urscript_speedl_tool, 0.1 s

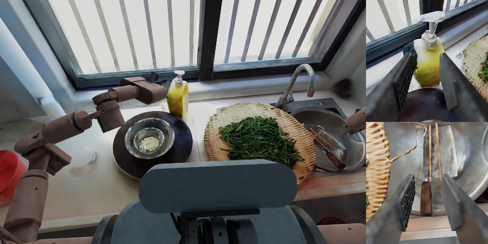R 682 716 513, -1 96 28, 100 1 2, 29. L -90 584 661, 45 51 74, 85 1 -52, 29. Camera 869, -1 78 62, 100 2 0

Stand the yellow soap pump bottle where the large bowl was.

speedl(in_tool([0.000, 0.000, 0.000, 0.00, 0.00, 0.00]), a=5) # right
rq_move(163) # right
speedl(in_tool([-0.030, -0.021, 0.065, -0.05, 0.17, 0.00]), a=5) # left
rq_move(164) # left
